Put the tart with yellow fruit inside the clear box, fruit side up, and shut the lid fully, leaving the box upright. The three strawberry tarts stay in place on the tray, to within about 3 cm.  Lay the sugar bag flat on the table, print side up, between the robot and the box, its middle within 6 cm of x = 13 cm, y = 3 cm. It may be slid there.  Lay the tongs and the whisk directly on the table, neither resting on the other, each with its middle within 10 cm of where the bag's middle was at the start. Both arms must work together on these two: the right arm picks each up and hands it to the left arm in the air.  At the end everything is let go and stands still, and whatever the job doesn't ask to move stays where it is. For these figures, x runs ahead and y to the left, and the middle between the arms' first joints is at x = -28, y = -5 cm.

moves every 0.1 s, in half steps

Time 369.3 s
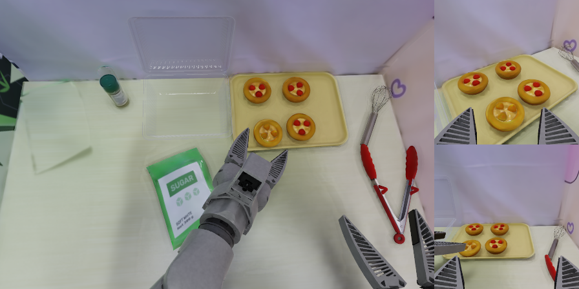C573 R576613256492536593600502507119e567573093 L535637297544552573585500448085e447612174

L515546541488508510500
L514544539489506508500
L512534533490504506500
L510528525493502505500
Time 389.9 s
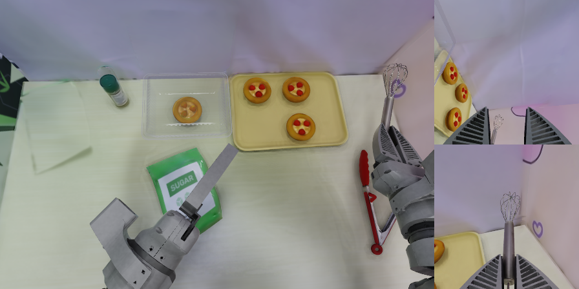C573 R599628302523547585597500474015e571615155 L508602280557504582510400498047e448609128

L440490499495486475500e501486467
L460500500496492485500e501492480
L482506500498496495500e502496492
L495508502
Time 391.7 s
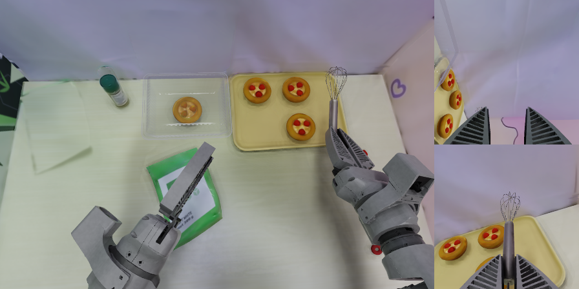C573 R568632301492548587596528493015e570614150 L502602280553501585501400500047e448607124

R337502467500476549490e494492463
R337488458499478555490e494490463
R347474452498480557490e493490461
R362460448497482559490e493488461
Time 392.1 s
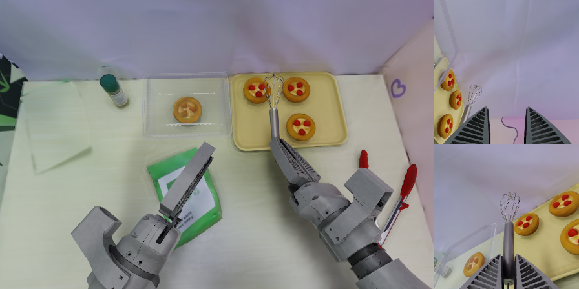C573 R535628292460538583576564507015e569612142 L502602280553501585501400500047e448607124

R379448448495486563490e493488461
R400442450494490562490e493486461
R422440454493492559490e494486463
R443438462492496556490e495486466
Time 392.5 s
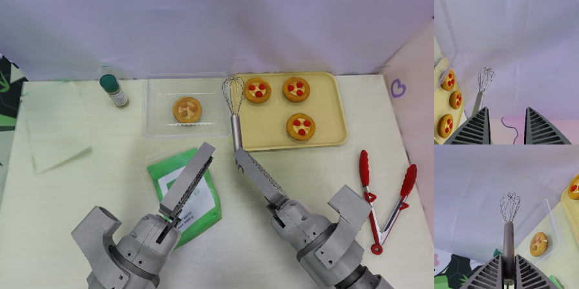C573 R515614283441519579540591509015e568610135 L502602280553501585501400500047e448607124

R462442469489500553490e494486468
R479450476490500546490e494488472
R489460481491502540490e496488478
R495470488493502532490e496490480
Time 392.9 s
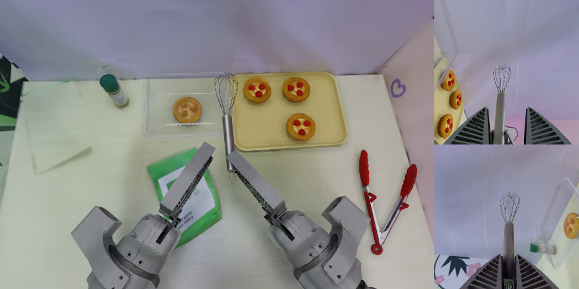C573 R511604278438504578509600502015e567608130 L502602280553501585501400500047e448607124

R497480492493502523490e496492487
R498488495495500513490e497496492
R497496496497500505490e499498497
hold
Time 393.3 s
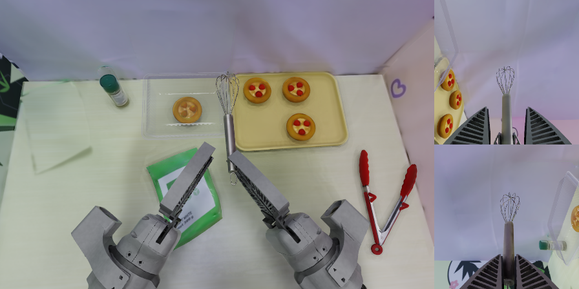C573 R512602278438501579501600500015e567607128 L502602280553501585501400500047e448607124

hold
R495498497
R495498497
hold
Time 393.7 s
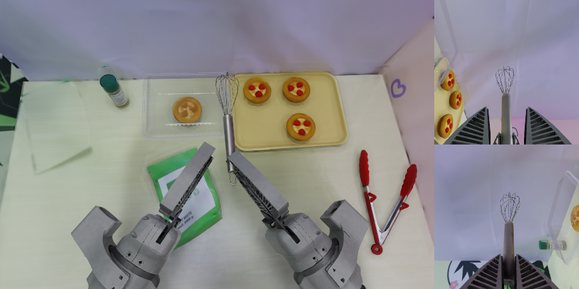C573 R511602278438501579501600500015e567607128 L502602280553501585501400500047e448607124

hold
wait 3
L510500516
L520500532
L522498540
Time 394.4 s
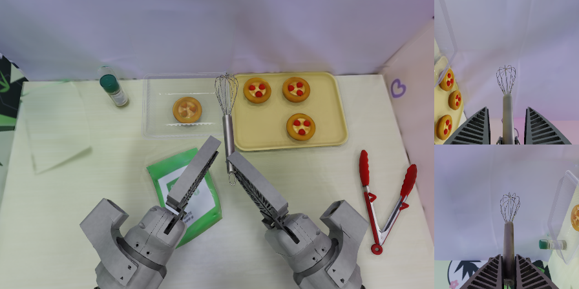C573 R511602277438501579501600500015e567607128 L505602284553501584501400501047e449609127

L520496537
L516496530
L511496523
L509498518
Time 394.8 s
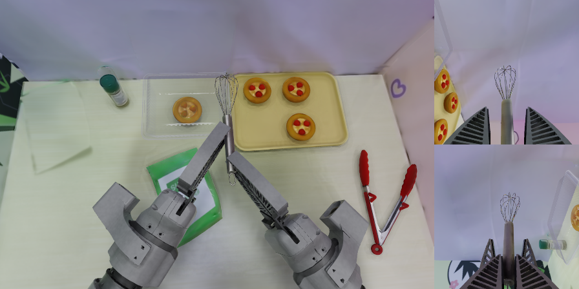C573 R511602277438501579501600500015e567607128 L508602289553501585501400500047e450611133

L508500515
L506500514
L505498512
L505498512
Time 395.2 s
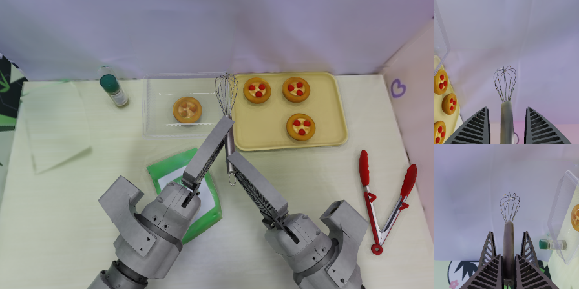C573 R511602277438501579501600500015e567607128 L509602292553501585501400500047e451612136

L505500512
L506500510
L504500509
L500500504
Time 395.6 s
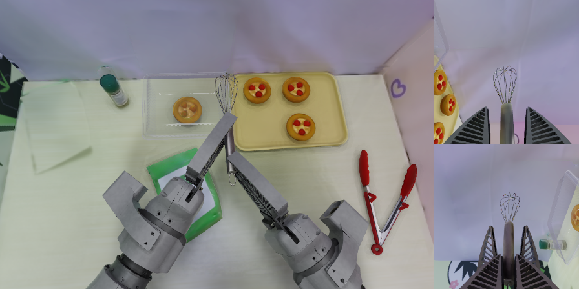C573 R511602277438501579501600500015e567607128 L510602293553501585501400500047e452613137

hold
L500500500500500500460
L500500500500500500460
L500500500500500500472
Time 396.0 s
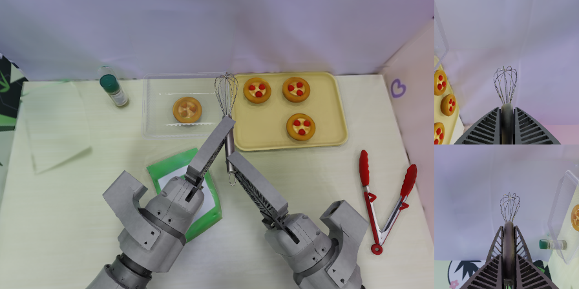C573 R511602277438501578500600500015e567607128 L510602293553501585501400500016e452613138

L500500500500500500485
L500500500500500500485
L500500500500500500485
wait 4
R502500501500500500540
R502500501500500500540
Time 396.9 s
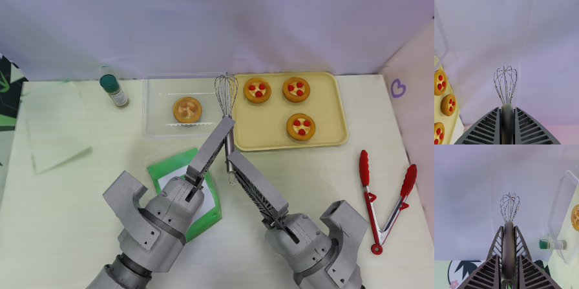C573 R511602277438501578500600500035e567607128 L510602293553501585501400500016e452613138

R500500500500500500540
R500500500500500500534
R502500501500500500525
R500500500500500500512
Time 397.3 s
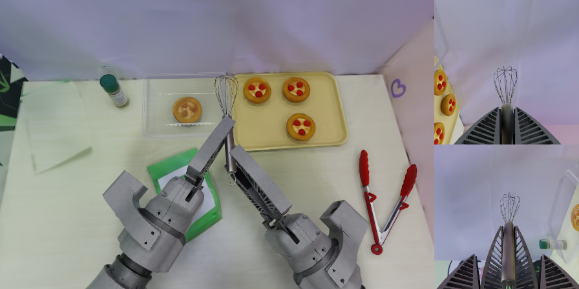C573 R511602277438501578500600499079e567607128 L510602293553501585501400500016e452613138

hold
hold
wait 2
R515500483
R531500466
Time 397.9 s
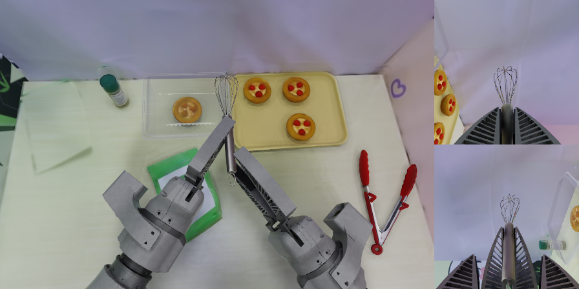C573 R513601276438501579500600500080e568606126 L510602293553501585501400500016e452613138

R538490452
R539482450
R522488466
R516478472
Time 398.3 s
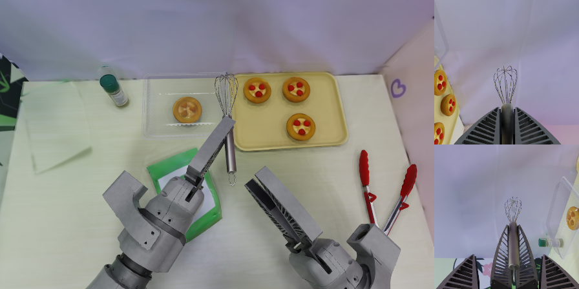C573 R520598268438501579500600499080e572602119 L510602293553501585501400500016e452613138

R527460469
R522454473
R513454482
R506470492
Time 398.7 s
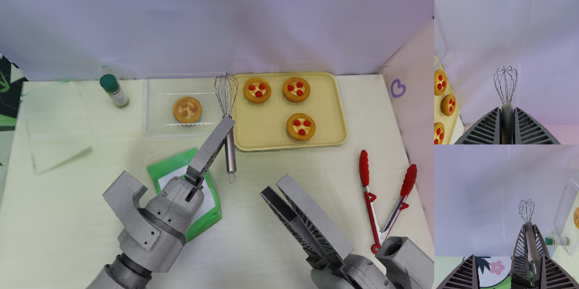C573 R524590264438501578500600500080e575600116 L510602293553501585501400500016e452613138

R501490498
hold
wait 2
L496502500501500503490e501500498
L487510500503498513490e497498496
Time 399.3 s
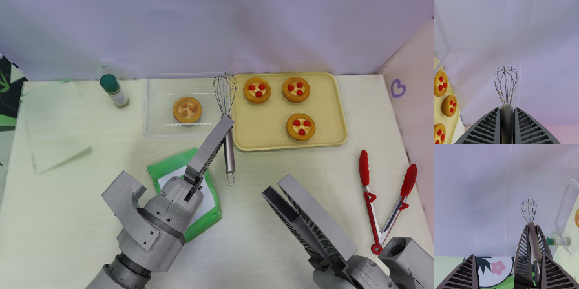C573 R524589264438501579501600500080e575600116 L509603294553502585503400500016e452613137

L474522498503496524490e493496492
L458530494504496536490e486494488
L440542494505494547490e482494487
L423552493502494557490e481492484
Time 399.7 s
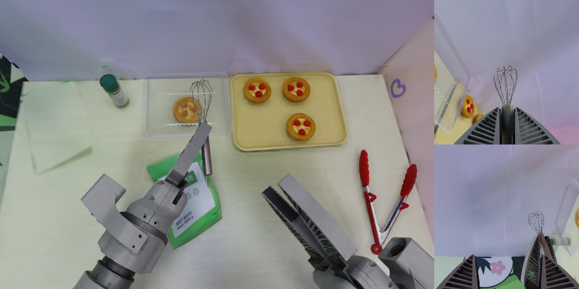C573 R524589264438501579500600500080e575600116 L498611294546514588532405499016e449611135

L402556491502492564490e478490482
L380558489499490569490e477488479
L360556485496488570490e477488479
L340548480493484571490e477486479
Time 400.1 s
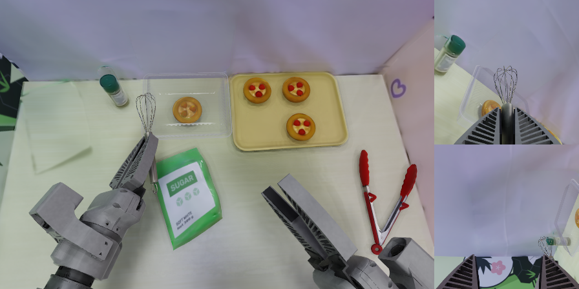C573 R524589264438501579500600500080e575600116 L469623292525534591573432506016e445609131

L327534473492482570490e478486478
L319520467489480566490e477486479
L321504459489478562490e479486480
L328490454490478555490e483486480
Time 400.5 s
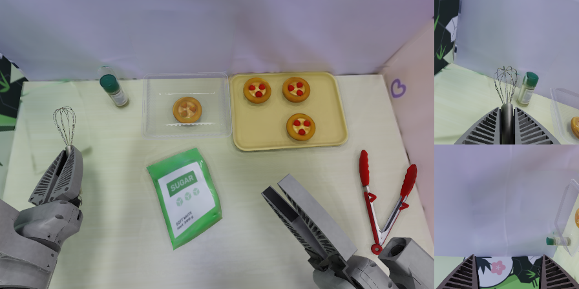C573 R524589264438501579500600500080e575600116 L431626285490545589594474523016e441607128

L349480453490480546490e484488483
L378474458492484538490e486490488
L410476466493488528490e488492492
L449484477496492516490e494496495
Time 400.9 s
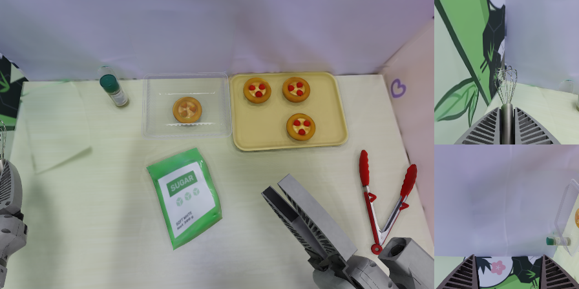C573 R524589264438501579500600500080e575600116 L407622277470544584594498535016e438605125

L480492490499498506490e497498496
L496498498
hold
hold
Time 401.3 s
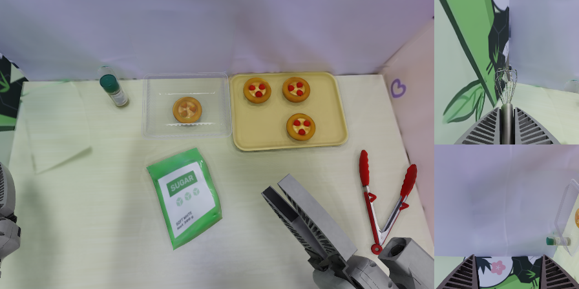C573 R524589264438501579500600499080e575600116 L406622277469544584594500535016e438605125

hold
R502504501e499498497
R503516499501502494500e498496495
R505532498500504487500e498492490
R511542496496504480500e496490485
R518554496497506476500e496488485
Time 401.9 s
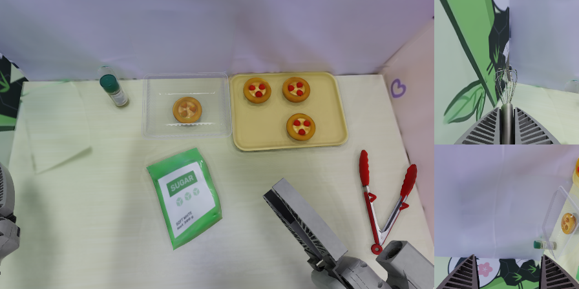C573 R526596264441509580512599498080e575598114 L405621277469544584594500535016e438605125

R526566493496508469500e496482478
R534572490496508464500e495478475
R544578489495508462500e493476474
R554580487494510459500e492474471
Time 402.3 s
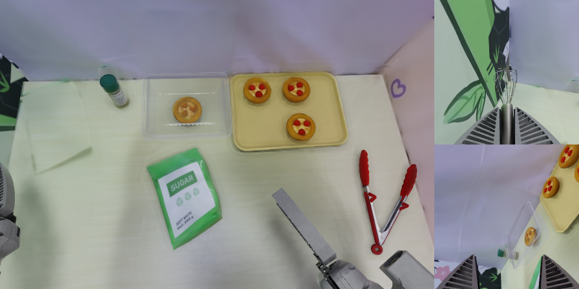C573 R534612262450526583538592494080e574594109 L405621277469544584594500535016e438605125

R565580481494510454500e493470470
R575574480495510453500e492468467
R585568478495510453500e491466469
R591558474494510450500e491464469
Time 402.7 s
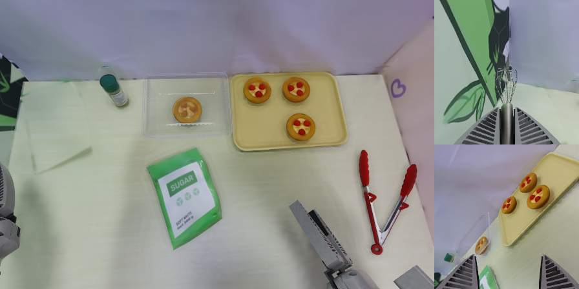C573 R550627258469544585567573487080e572588103 L406621277469544584594500535016e438605125

R599548472494510450500e491462469
R604536472495510453500e492462471
R605526470495510453500e492462471
R603514469495510453500e491462473
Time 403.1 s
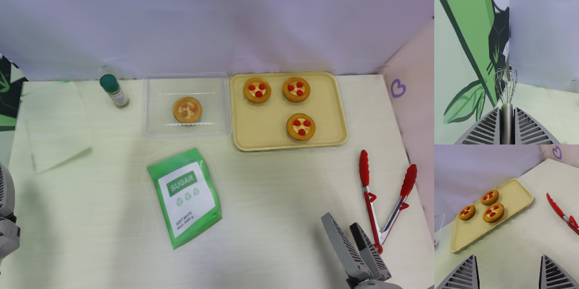C573 R572634253494554584588543479080e571581098 L406621277469544584594500535016e438605125

R600502470496508455500e491464478
R595494472496506460500e492468480
R587488474497506462500e493470483
R577486476497506467500e495472484
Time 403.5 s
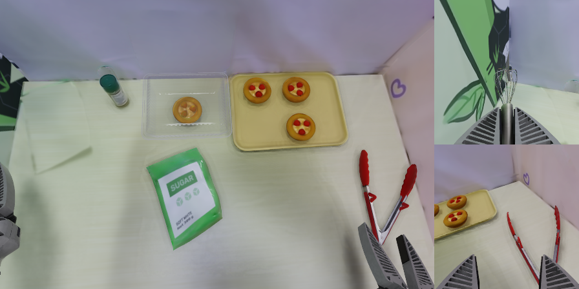C573 R591632248514554583595515474080e570575094 L406621277469544584594500535016e438605125

R563484478497504471500e496476487
R551484483498502477500e496480489
R535486489499502484500e496486494
R521492493498502490500e497494496
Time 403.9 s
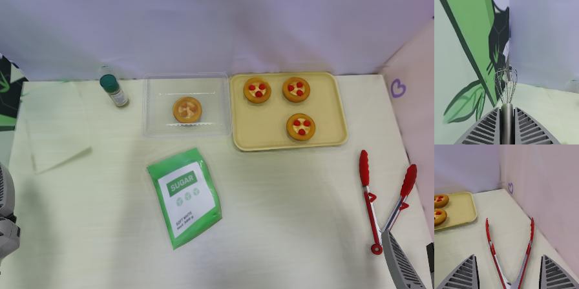C573 R601629245523553582596501472080e569571092 L406621277469544584594500535016e438605125

R509496496e498498499
R504502497
R503502499
R503504499
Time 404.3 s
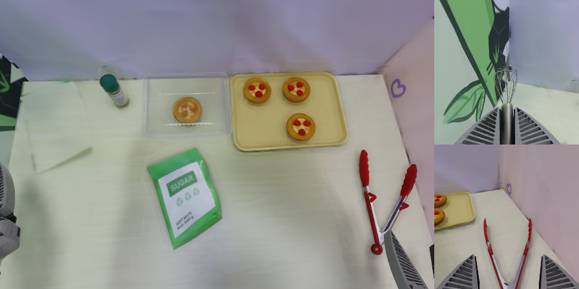C573 R601629244524553581596500472080e569572092 L406621277469544584594500535016e438605125

hold
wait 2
R504522509 L496524507496500500490
R506542519 L492548512494500499490
R505550525500498500500 L487562518492498498490
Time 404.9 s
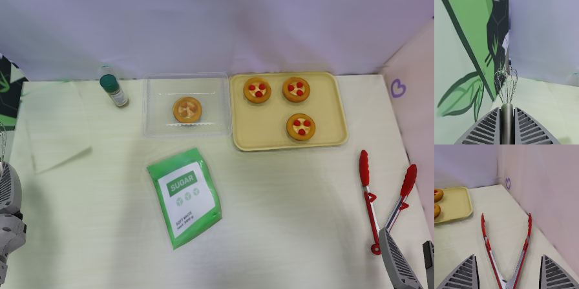C573 R602635246524554581596499472080e569576094 L405628278469547583594500535016e437605126

R504548527 L484566519492498498490
R503534521 L485548517494500499490
R503532521 L488546514494500499490
R503534521502498501500 L488548514
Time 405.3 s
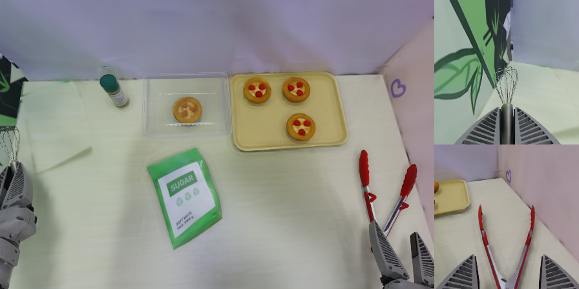C573 R603644250524554581596499472080e570582098 L403640281470552580594500535016e435605130

R501532521 L489544512496500498490
R502516514 L492526507
R501512512 L495520506
R502512510 L497522505
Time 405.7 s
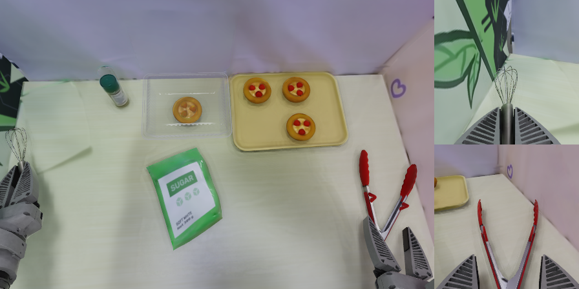C573 R603648252523554581596500473080e571585101 L402646283471553580594499535016e434606131

R502514510 L496524504
R500510509 L496520503
R501506507 L497514501
R499504506 L497512501
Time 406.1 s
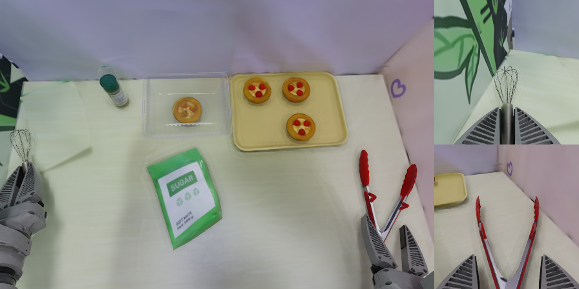C573 R604651253523554581596500473080e571587102 L402649283471553580594499535016e434606131

R499506506 L497512501
R499506506 L497512501
R499506506 L497512501
R499506506 L498512499
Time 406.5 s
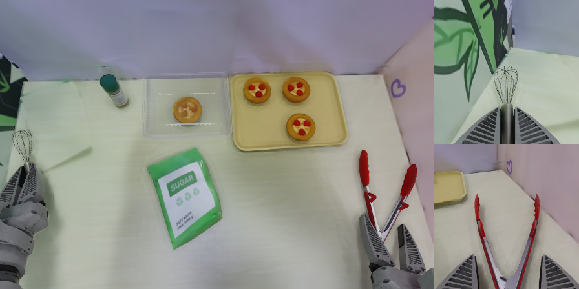C573 R604653254523554581596500472080e571587103 L401651284471553580594499535016e434606131

R497502505 L498510499
R497500505 L499510497
R496500503 L499508497
R496498503 L501508498
R497498501 L501506498
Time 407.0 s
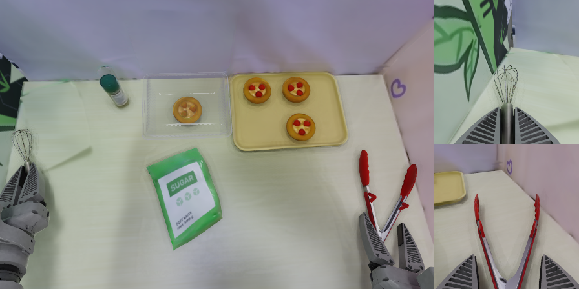C573 R604653254523553581596500472080e571588103 L401651284471552580594500535016e434606131

R497500501 L501506498
L499506497
L499504497
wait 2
R498500499500498500460 L501504498497498501521
